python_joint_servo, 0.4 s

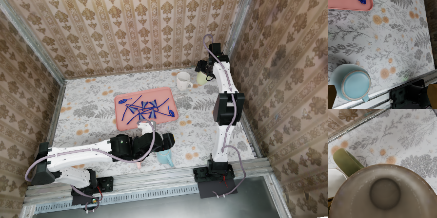R joints -8 119 115 -53 -2 20, 525 -349 189, 54 -2 -84, -36 -91 -21, 81. L joints -84 80 66 -36 -23 -74, 123 -55 203, 47 -53 -70, -11 -83 55, 93. Camera -192 -49 961, 54 -4 -84, -10 -100 -2
right.servo_j([-0.137, 2.069, 2.010, -0.926, -0.039, 0.348])
right.gripper.move(0.081)
left.servo_j([-1.466, 1.397, 1.160, -0.624, -0.396, -1.293])
left.gripper.move(0.093)

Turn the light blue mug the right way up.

right.servo_j([-0.119, 2.159, 1.906, -0.763, 0.140, 0.285])
right.gripper.move(0.040)
left.servo_j([-1.611, 1.658, 1.397, -1.071, -0.521, -1.482])
